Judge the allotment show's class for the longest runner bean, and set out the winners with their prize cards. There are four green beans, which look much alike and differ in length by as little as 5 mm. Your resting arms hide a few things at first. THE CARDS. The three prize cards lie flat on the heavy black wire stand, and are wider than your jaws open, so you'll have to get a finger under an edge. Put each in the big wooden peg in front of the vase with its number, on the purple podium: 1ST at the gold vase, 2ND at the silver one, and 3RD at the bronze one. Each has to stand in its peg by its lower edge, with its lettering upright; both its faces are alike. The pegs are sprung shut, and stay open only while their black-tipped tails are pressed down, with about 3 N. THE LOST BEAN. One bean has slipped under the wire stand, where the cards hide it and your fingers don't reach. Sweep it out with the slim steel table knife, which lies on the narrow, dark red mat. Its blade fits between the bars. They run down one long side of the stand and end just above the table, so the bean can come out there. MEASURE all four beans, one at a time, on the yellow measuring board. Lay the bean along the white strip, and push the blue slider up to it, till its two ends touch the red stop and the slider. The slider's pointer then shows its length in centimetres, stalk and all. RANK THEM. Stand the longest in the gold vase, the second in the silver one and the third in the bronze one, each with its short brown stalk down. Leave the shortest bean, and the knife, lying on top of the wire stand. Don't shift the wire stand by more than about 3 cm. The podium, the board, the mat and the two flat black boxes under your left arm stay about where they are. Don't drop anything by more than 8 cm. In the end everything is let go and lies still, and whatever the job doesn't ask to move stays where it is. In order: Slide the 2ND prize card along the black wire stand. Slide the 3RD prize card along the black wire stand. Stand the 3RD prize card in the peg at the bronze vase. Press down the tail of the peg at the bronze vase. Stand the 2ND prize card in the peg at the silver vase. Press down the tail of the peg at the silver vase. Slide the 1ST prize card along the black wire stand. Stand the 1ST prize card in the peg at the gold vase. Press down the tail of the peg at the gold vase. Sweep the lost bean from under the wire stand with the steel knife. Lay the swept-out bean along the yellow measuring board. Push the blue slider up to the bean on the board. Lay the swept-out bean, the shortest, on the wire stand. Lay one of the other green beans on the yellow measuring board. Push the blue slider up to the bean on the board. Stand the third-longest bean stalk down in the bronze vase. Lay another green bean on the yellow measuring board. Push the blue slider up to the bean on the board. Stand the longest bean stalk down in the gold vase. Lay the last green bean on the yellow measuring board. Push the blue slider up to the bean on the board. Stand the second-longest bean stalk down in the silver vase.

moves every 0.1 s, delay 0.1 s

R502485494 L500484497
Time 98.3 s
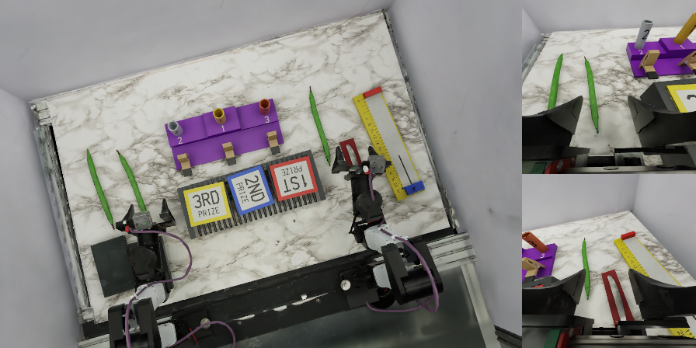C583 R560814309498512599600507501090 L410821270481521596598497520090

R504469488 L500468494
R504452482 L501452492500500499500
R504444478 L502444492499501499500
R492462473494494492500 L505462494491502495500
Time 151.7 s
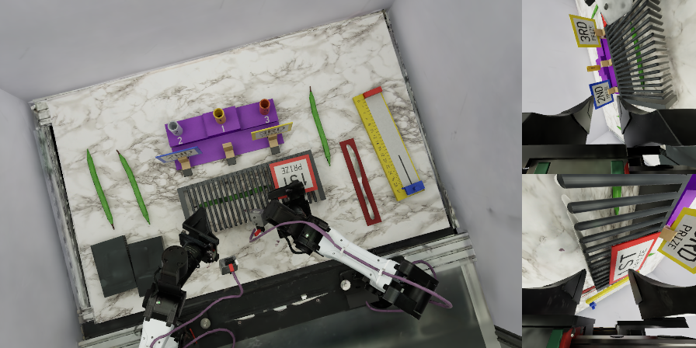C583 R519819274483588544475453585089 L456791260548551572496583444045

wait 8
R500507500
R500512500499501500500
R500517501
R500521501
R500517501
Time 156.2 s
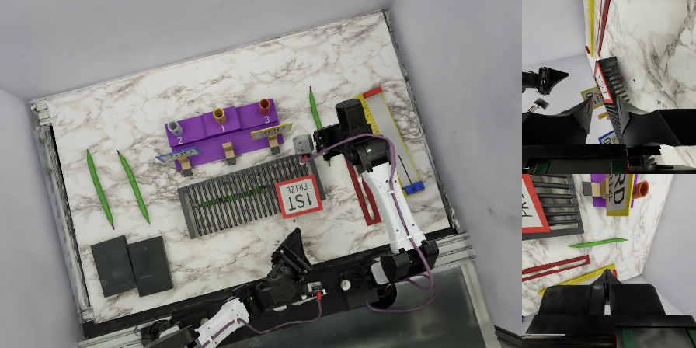C583 R540791316462588529476461589000 L519813247561541568476591467045

R490495489497493504500 L509510525514495491500
R490494492498494504500 L504498522512496490500
R491494493499495504500 L501488517510496491500
R492494496499496504500 L499480513508496491500
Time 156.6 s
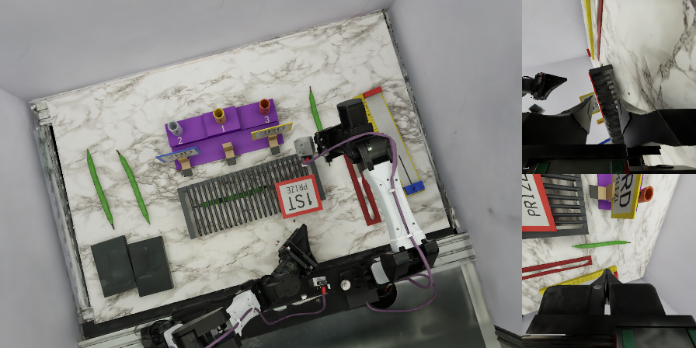C583 R540791314460588525473463589000 L523822250561535571477594474045

R494495498500497503500 L499481511506496493500
R496495499 L498486510505495495500
R498498500 L496489509504495496500
L497491508503496497500
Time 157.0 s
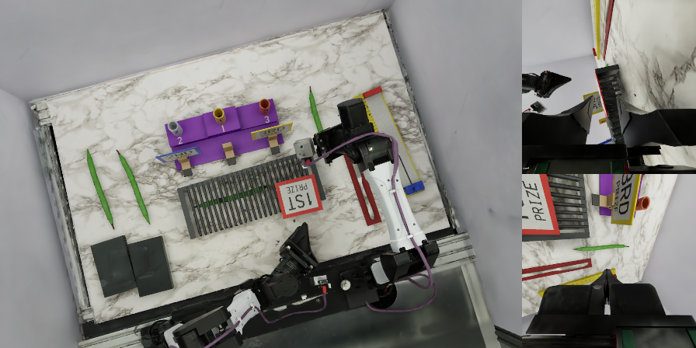C583 R538790313456587523471463588000 L524818251563529572482596478045

L497494507502497498500
L498498505
L500499502
hold
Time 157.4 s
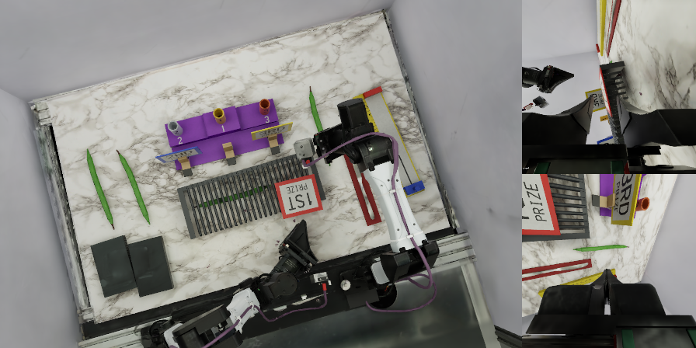C583 R537790313456587522471463588000 L523816253561525575485597480045

L502501499
L503500499
L503500499
L503500499
L502499500
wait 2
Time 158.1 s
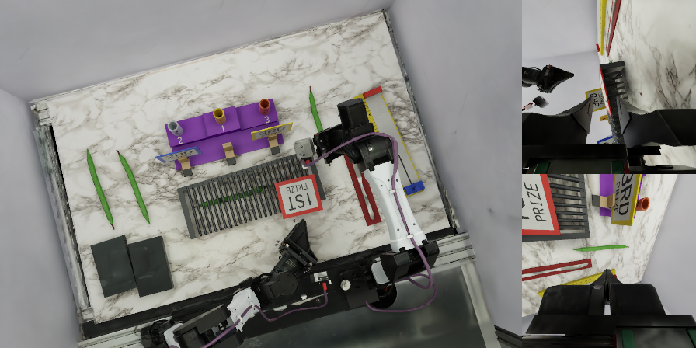C583 R537790313456587522471463588000 L523817254561525575485597480045

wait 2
L500502507
L499503514
L498504521
L497506524500501500500
L498507522
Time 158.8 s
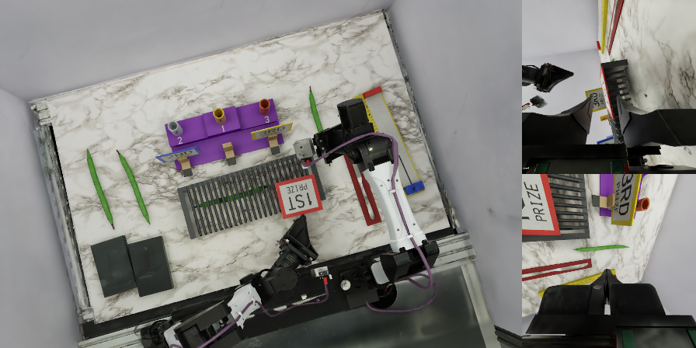C583 R537790313456587522471463588000 L523816258559524577486597480045

L500506520500504500500
L503501513501504499500
L504498507501504498500
L505496501501504498500
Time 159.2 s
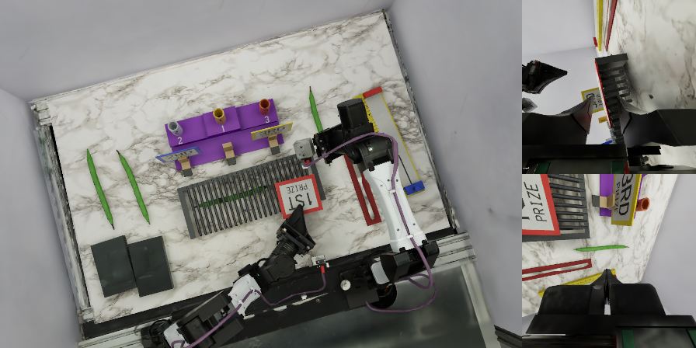C583 R537790313456587522471463588000 L521819264559526576484597479045

L503496501501503498500
L502496501501502498460
L502496501501502498460
L501496501501501498467
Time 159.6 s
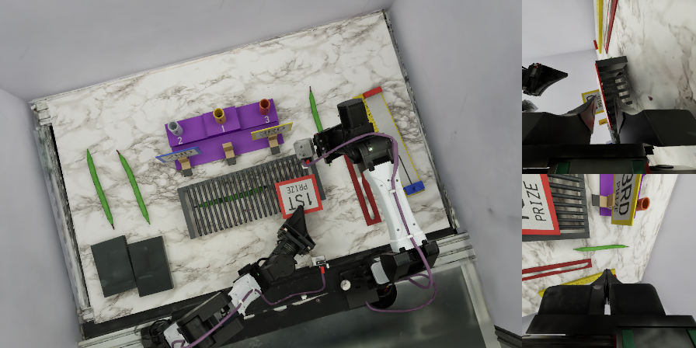C583 R538790313456587523471463588000 L522818264561524575485597480020

L499505499498501501492
L497512497497501503500
L497515496496501504500
L497515496496501504500
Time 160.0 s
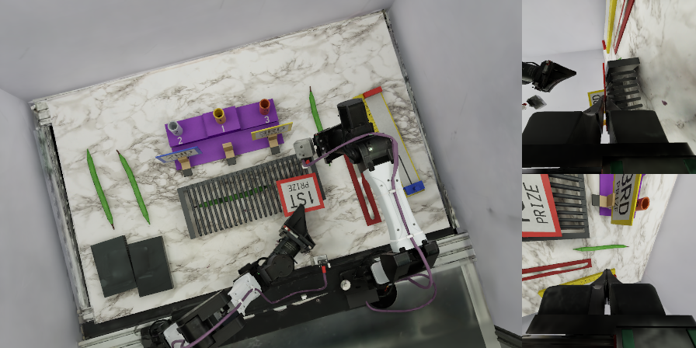C583 R538790313456587523471462588000 L523814265562519576489598484003

L497515496496501504500
L497500495496501504497
L498484494496500504497
L497463496496500504497
L497445499497500503498
L490427507494499498498
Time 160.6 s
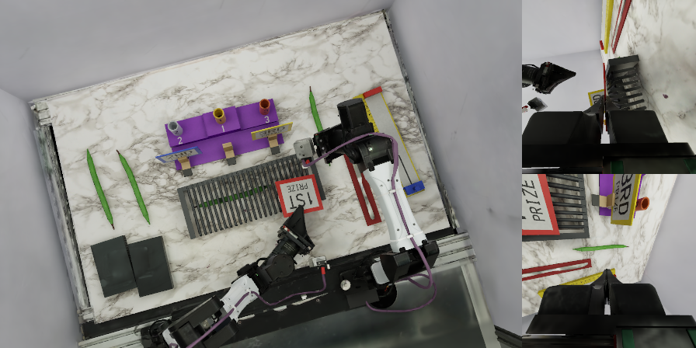C583 R537790313456587523471462588000 L522812264562526574484597480003

L485410515492498493498
L471415521485496486498
L461430521477494483498
L455458516470495483498
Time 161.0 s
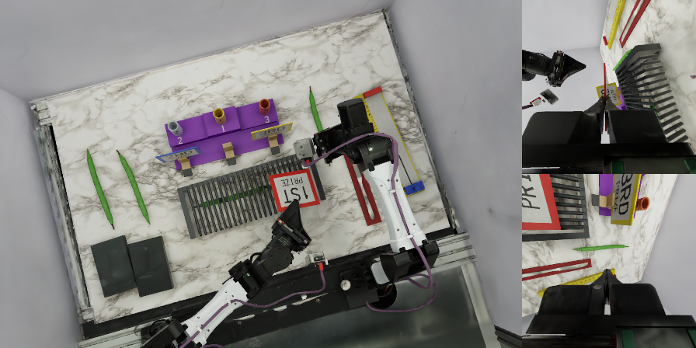C583 R537790313456587523471462588000 L516792269561534572487594467002

L456476511466496483498
L458481508465497482498
L460477506465498480498
L462469506467498478498
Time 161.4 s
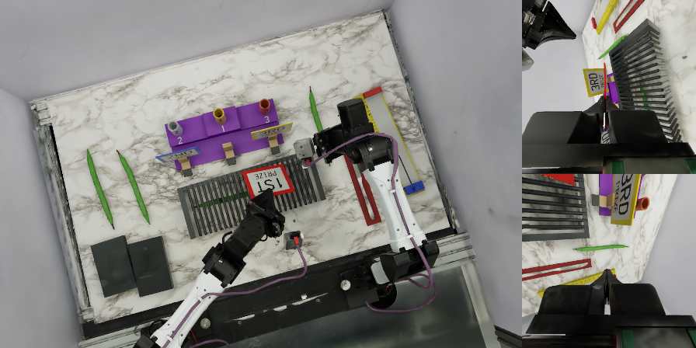C583 R537790313456587523471462588000 L498790275559551562503576435003

L464466507468499478498
L466472509468499479498
L467482512466500480498
L473492516470501484498
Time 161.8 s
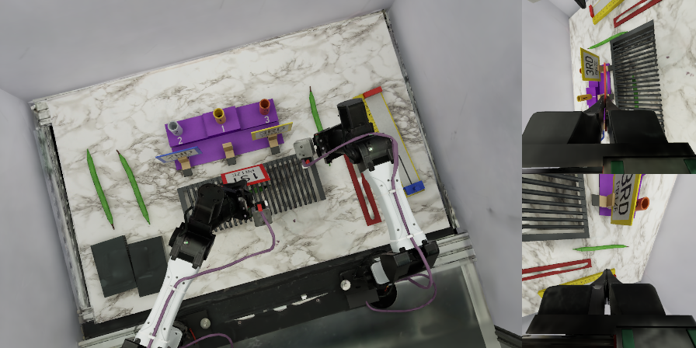C583 R537790313456587523471462588000 L482782281566558548521547415003

L479495518476503486498
L489496521484504489498
L494495525491505492498
L498494529497505494498
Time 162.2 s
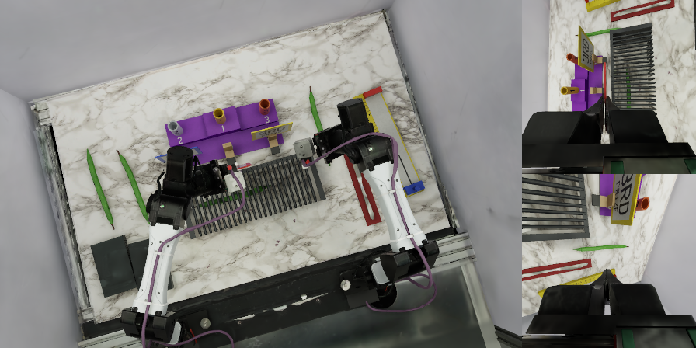C583 R538790313456587523471462588000 L472785289571562533529517406002

L498494534500504496498
R484505496 L496495537502504497498
R468510492499499502500 L496496539503504498498
R452516488498499503500 L496500533504504498498
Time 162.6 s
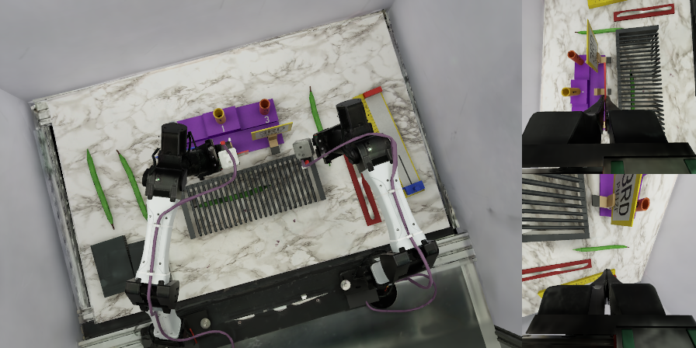C583 R536791312456587522470463588000 L470787300574562528529509405002

R445517488498500504500 L497503525503504498498
R445518492498501504500 L499506515502504498498
R445520494498502504500 L502504513504504498498
R445525495497503504500 L503499509505503498498
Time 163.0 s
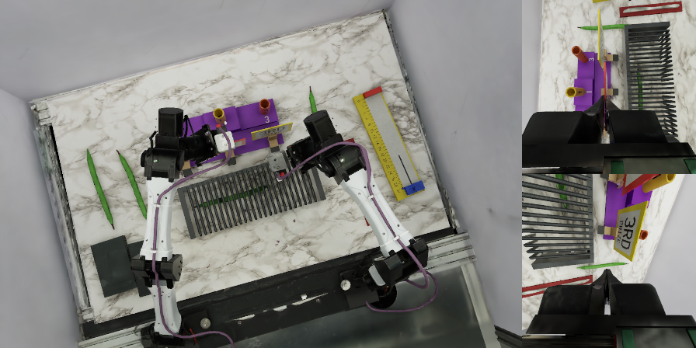C583 R518794306452586519466462586000 L468792307574562525529503404002

R445529495496503503500 L504492508507503498498
R444529495496503503500 L504488509509503498498
R443527495496503503500 L504488509509503499498
R442524496497503504500 L503488509509503499498
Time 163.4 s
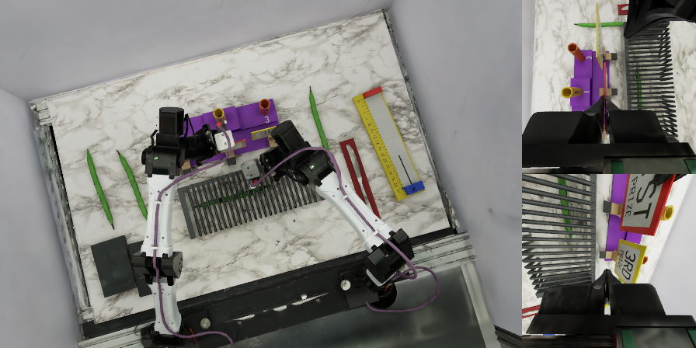C583 R501802302450585514465465587000 L468794306575562523528501404002

R440518498499503505500 L503488509509503499498
R447514504501503506500 L503488509508502499498
R455514508501503506500 L502489509508502499498
R467518512501504504500 L502492507506501499498
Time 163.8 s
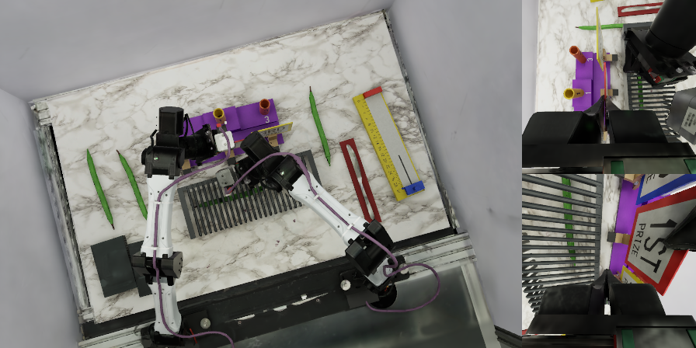C583 R486810297449585510464468588000 L468793307575561523527503404003

R473520514501504503500 L501496505504501500498
R476522514502504503500 L500498502
R475522513502503503500
R475522513502502503500
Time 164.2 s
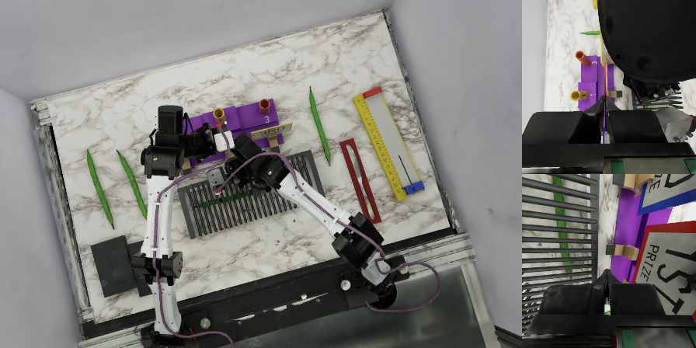C583 R479818298448585510466468588000 L469791309576559526526509404002

R476524513502502503500
R481516512502502502500
R485507511503502503500
R489498511503502503500
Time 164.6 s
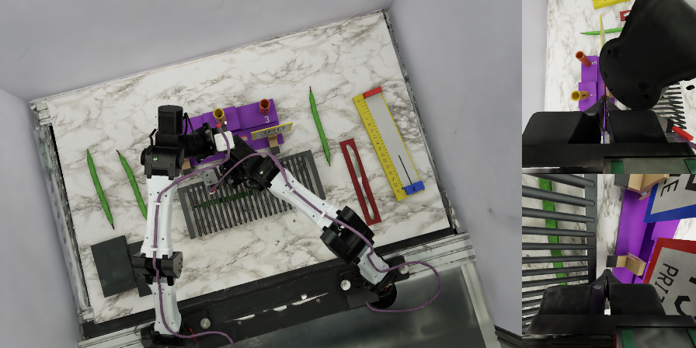C583 R475826298448585510466469589000 L469791309576559526526509404002

R490494511503502503500
R492495509502502503500
R492496509502502502500
R494498507
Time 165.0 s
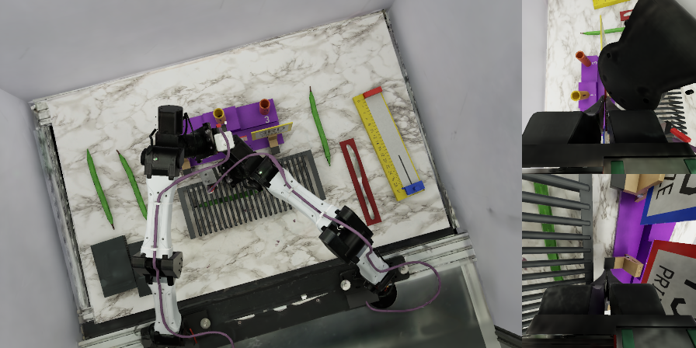C583 R473825300447584512467467588000 L469791309576559526526509404002

R496501505
R498501503 L501502499
L501502499
L501502499
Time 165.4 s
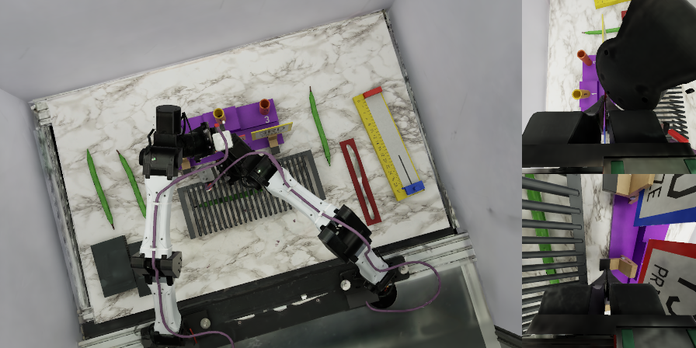C583 R472825301446583513468465588000 L468791309576559527526509404002

L501502498
L501502499
R500501499500499502500 L501502498
R500501499500498503500 L501502498
R500502499500498505500 L501502499
R501502499500497506500 L501502499
R502502497499497507500 L501502499
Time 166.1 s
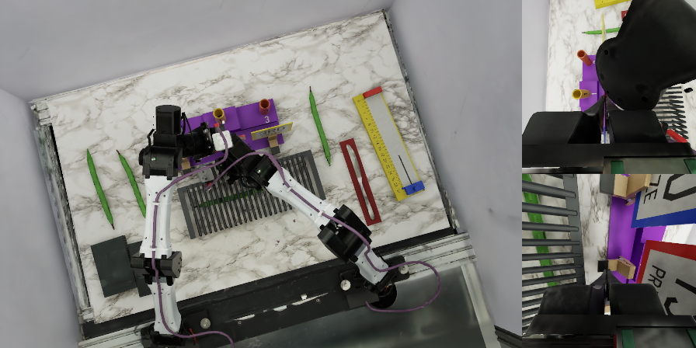C583 R471825302445582514469464588000 L468791309576559527527509404002

R503498496499496507500
R503496495499495507500
R506496494499495507500
R507497493499495506500
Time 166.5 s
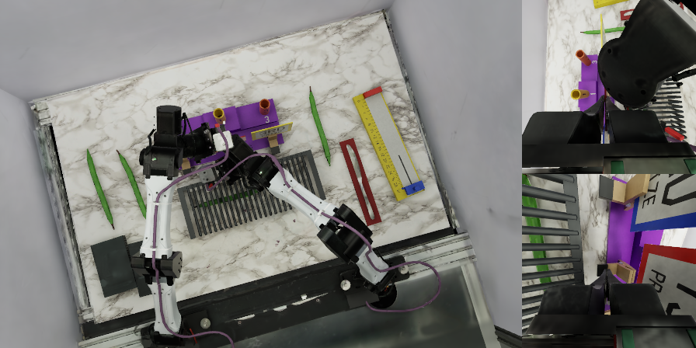C583 R469826302440578514470461587000 L468791309576560526526508404002

R508499493499495506500
R508499493499495504500
R508499493498496503500
R508501493498496501500 L500503501
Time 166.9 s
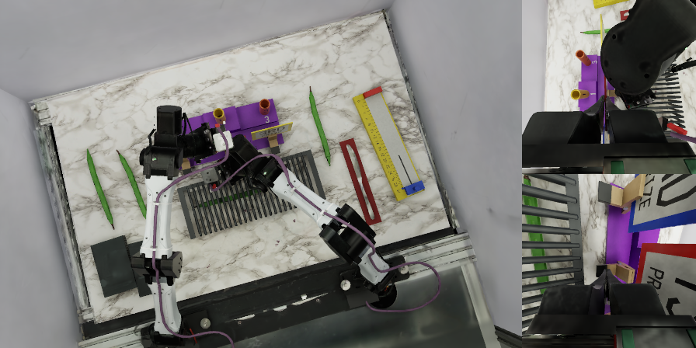C583 R469826302435575514471458586000 L468791309576560526526508404002

R508504493498497500500 L500504501
R509507492498497500500 L501506500
R509510493498497499500 L501503500
R510513492497497499500 L502499500
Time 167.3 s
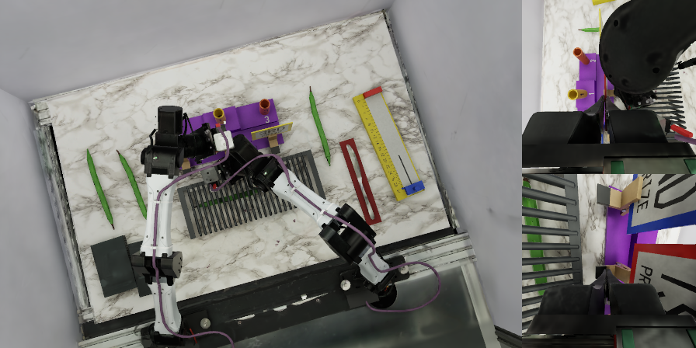C583 R468826302434573514471457586000 L468794309576560525526506404003

R511515491497497498500 L501495500
R512518490496497498500 L502496499
R513521490496497497500 L502496499
R514524489495498497500 L501496499
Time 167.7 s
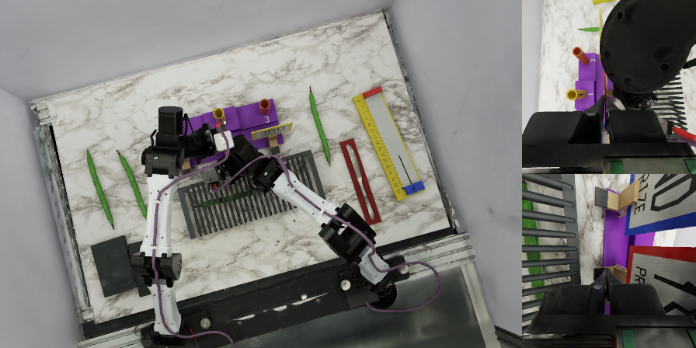C583 R467826303432572515472455585000 L468795309576560525527506404003

R516526488495498496500 L501496500
R517526487494498495500 L501496499
R518526487494498494500 L501496499
R518524487494498494500 L500496500
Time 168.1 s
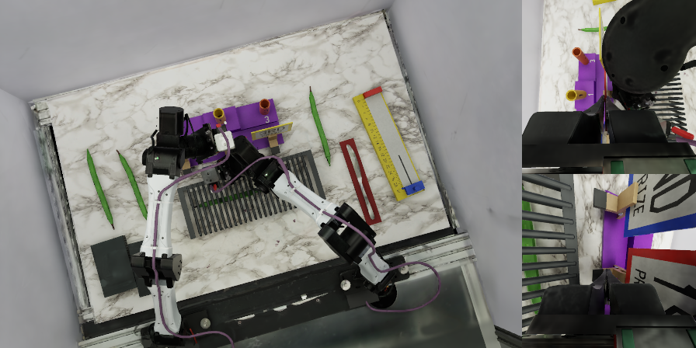C583 R467826303430570516472453584000 L469795309576559525527506404003

R518524487494498494500 L500496500
R518524487493498494500 L500496500
R518524487493498493500 L500496500
R518524487493498493500 L500497500
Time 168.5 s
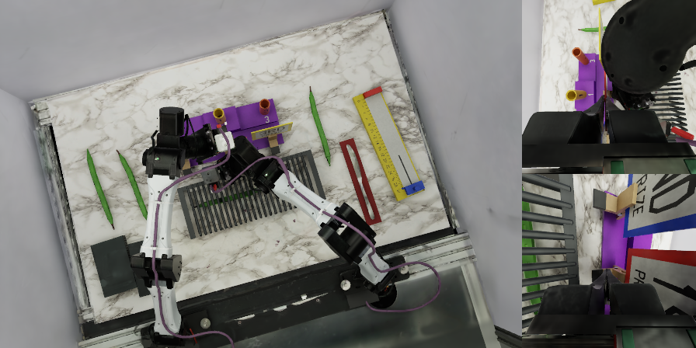C583 R466826303430569516473453584000 L469795308576560525527507404003

R518524487493498493500 L499496501
R517522488493499493500 L499496501
R517522488493500493500 L499496502
R517521488493500492500 L498497502
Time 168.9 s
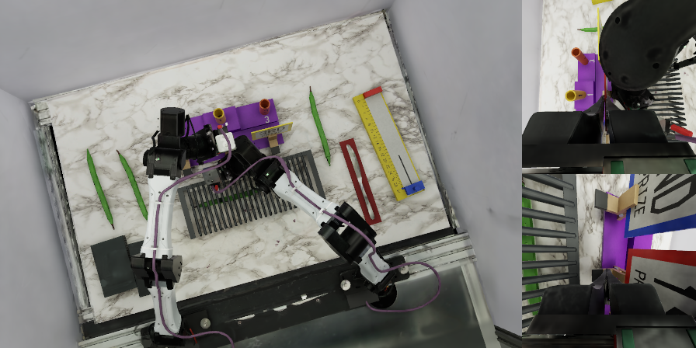C583 R466827303429569515471452583000 L469795308576560525527507404003

R517522488493500492500 L499497502
R517522488493500492500 L499497502
R517522488493500492500 L499497502
R517522488493500492500 L499497501
R517522488493501492500 L499497501
R517522488493501492500 L499497501
R517522488493501492500 L499497501
R500500500500500500500 L500500500500500500498
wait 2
R501502499
